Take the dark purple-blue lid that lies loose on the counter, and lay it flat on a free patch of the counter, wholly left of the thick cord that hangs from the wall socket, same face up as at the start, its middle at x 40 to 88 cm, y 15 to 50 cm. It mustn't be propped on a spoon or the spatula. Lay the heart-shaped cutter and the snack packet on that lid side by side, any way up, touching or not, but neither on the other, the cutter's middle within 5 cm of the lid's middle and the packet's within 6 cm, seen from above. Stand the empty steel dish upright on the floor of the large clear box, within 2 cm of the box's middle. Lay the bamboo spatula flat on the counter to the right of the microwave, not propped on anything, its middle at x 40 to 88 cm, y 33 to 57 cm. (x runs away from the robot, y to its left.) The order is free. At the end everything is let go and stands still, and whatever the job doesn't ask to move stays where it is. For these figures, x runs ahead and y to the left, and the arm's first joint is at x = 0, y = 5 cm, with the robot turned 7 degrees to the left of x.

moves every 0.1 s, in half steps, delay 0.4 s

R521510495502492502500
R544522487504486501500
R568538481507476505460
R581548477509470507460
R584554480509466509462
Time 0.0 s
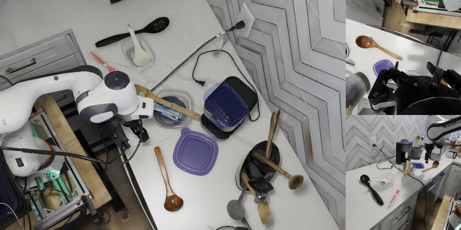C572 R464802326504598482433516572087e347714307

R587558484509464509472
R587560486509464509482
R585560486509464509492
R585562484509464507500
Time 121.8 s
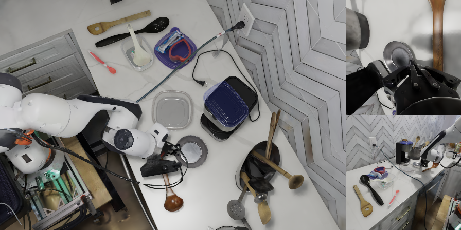C572 R503836315549587504413549493004e381716319

R492506501
R492488501
R492468501
R488434500500492502496
R484400499502484500496
R473368519502472500497
R466346538504462497497
R466356564503462493497
R466378578503462491498
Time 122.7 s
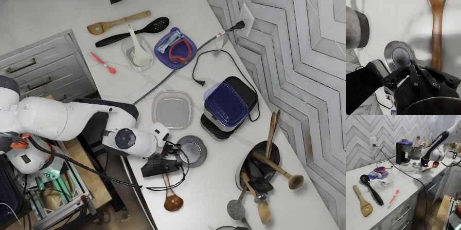C572 R502834314546589504412546489004e378715316

R467404582499464492498
R470436588497464492498
R475458593497464492498
R477472597497466492498
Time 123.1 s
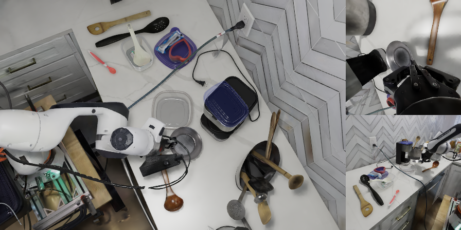C572 R497818319541590513413543475003e365714306

R485478569497476492498
R490494566499476492498
R493508568499474492498
R495516570501472492498
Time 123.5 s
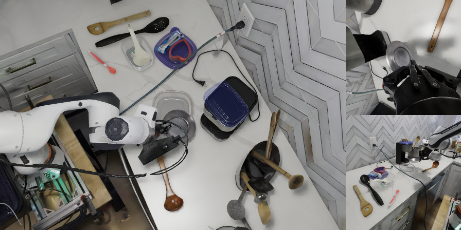C572 R491811332537590521419543460003e358714302

R502532561501474494498
R512544547501474492498
R521532527500484490498
R527526514500492488498
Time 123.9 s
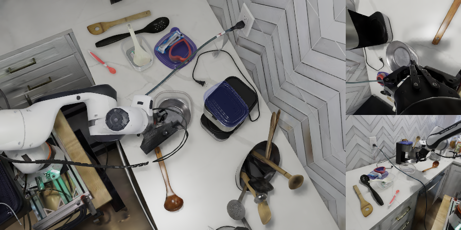C572 R487813343533591525425541449003e359714301

R528518508500498488498
R527516506500500488498
R525514504500502488498
R525514502500502488498
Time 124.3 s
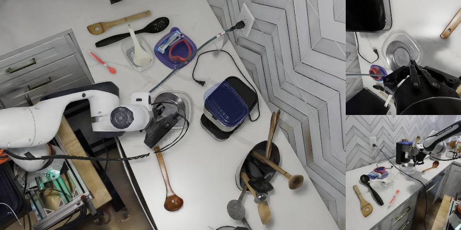C572 R485821350528592529431540440003e364714302

R525514502500502488498
R526504500500504488498
R526502500500504486498
R526502500500504486498
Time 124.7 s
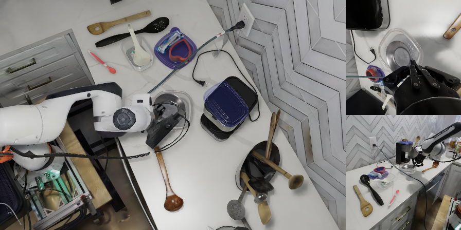C572 R485825350527592530432540439003e367714304

R525502502500502486498
R524502500500502488498
R522504500500502488498
R522508498498502490498
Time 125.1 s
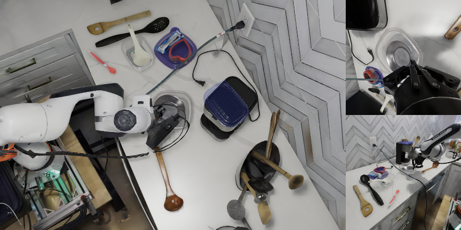C572 R485829350527592529432540439003e369714305

R520506499498504490498
R518506497496504490498
R517504495496504490498
R515504495496502490498
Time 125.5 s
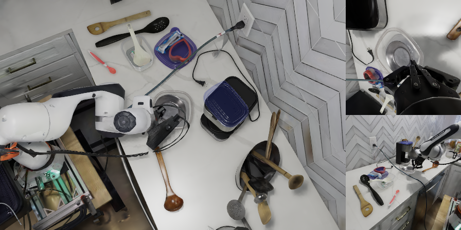C572 R486830351528591531432541439003e370714306

R515504495497502492498
R515504495497502492498
R513502494497502492498
R509502494497502494498
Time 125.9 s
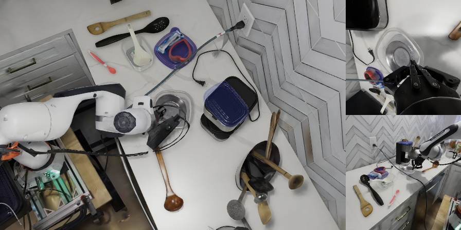C572 R486831351529591531433542439003e371714306

R505500495
R502500498
hold
hold
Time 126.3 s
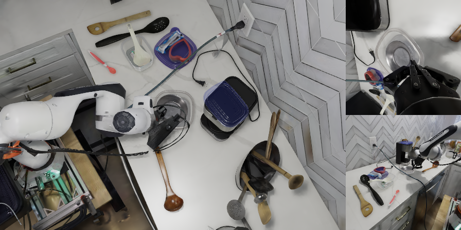C572 R488831351531590530433544439003e372714307

hold
R500500498500500500514
R500500498500500500511
R500498498500500500509
R502492502
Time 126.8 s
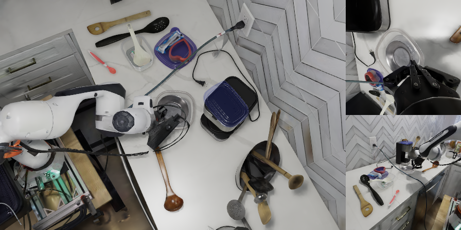C572 R488831351533590529434544439003e372714307

R505488503
R505488503
R505488503
R505488503
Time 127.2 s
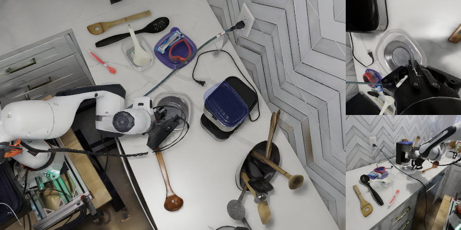C572 R487833350532590529433543439013e372714308

R503488504
R503490504
R495472497
R486454490
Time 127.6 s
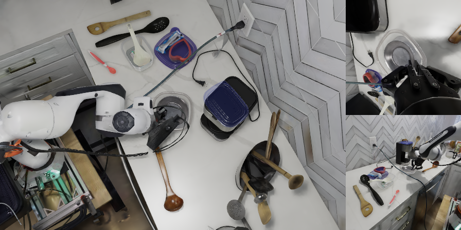C572 R488832350532590529433543439013e372714307

R480436487493500509540
R473428486487502520540
R474424488478502530540
R478428487470504537540
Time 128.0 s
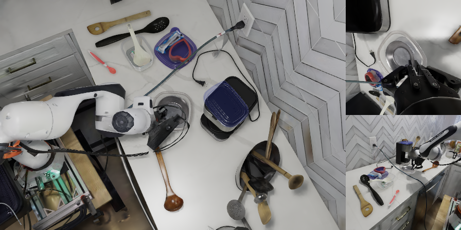C572 R488830350533590529434544439013e371714306

R484434488464506540540
R491438491460506543540
R497450492462506539534
R505462493463506536524
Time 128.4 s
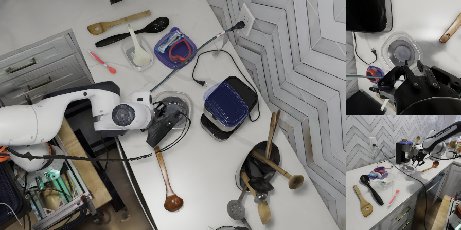C572 R486819348526593524432535435040e364714303

R510488496472506525515
R512506498481506517506
R508518501485504510500
R502520500489504510500
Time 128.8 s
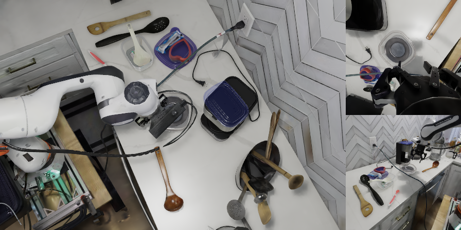C572 R482807347509599510428514432077e364714306

R500518502491504508500
R498516502493504507500
R501514504495504505500
R501510504
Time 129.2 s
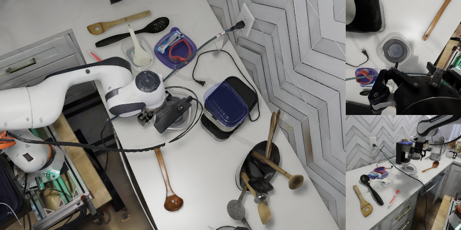C572 R484804346503600503427504432087e368713311

R500506502
R500500502
hold
R498496500
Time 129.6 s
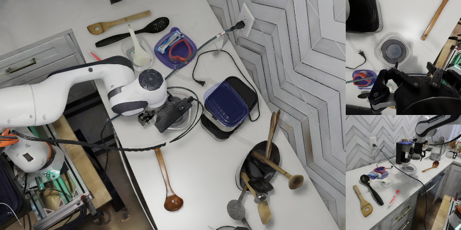C572 R484806346500600501426501433087e370714313

hold
hold
hold
hold
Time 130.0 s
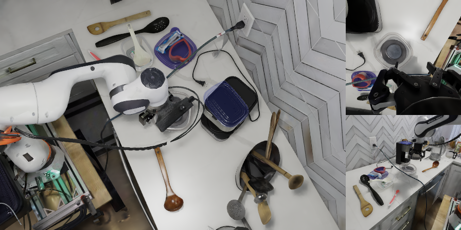C572 R484807346500600500426499433087e371714314

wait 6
R496502499
R498504498
R498504500
hold
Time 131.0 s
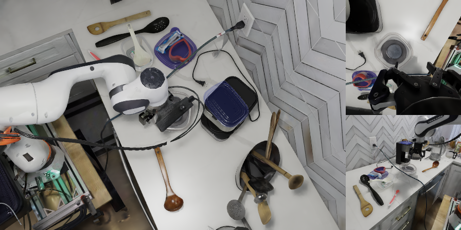C572 R484806347500600500426500433087e371714313

hold
hold
hold
hold
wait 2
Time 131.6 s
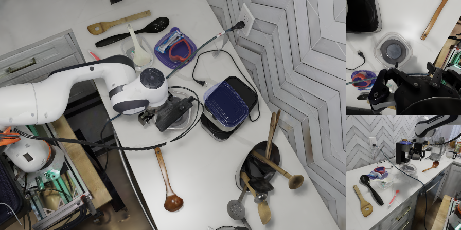C572 R484806346500600500426500433087e371714313

hold
hold
hold
hold
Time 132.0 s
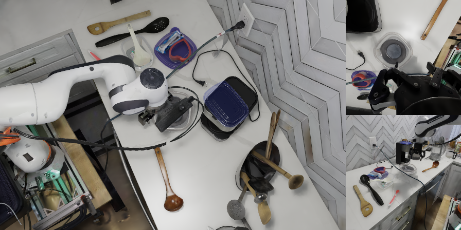C572 R484806346500600500426500433087e371714313

hold
hold
hold
hold
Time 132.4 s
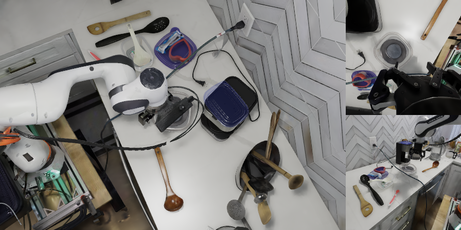C572 R484806347500600500426500433087e371714313

done
